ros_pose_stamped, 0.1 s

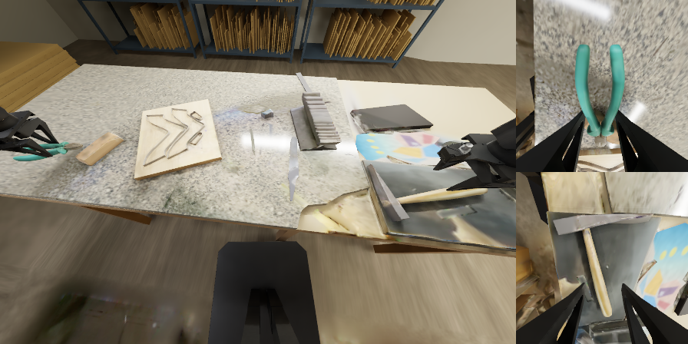R 375 -419 104, 1 1 -100, 100 -5 1, 52. L 504 657 66, -1 0 -100, 97 23 -1, 44. Base. Camera 220 26 406, 50 0 -87, -1 -100 0
right_pose: {position: {x: 0.3753, y: -0.4185, z: 0.1044}, orientation: {x: 0.723, y: 0.691, z: 0.007, w: 0.000}}
right_gripper: {position: 0.0518}
left_pose: {position: {x: 0.5037, y: 0.6575, z: 0.0656}, orientation: {x: -0.621, y: -0.784, z: 0.004, w: 0.001}}
left_gripper: {position: 0.0445}
base: {forward: 0.0000, left: 0.0000, turn_left: 0.000}

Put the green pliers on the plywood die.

right_pose: {position: {x: 0.3916, y: -0.3921, z: 0.1084}, orientation: {x: 0.748, y: 0.664, z: 0.008, w: 0.004}}
right_gripper: {position: 0.0530}
left_pose: {position: {x: 0.5189, y: 0.6352, z: 0.0663}, orientation: {x: -0.679, y: -0.735, z: 0.004, w: 0.000}}
left_gripper: {position: 0.0000}
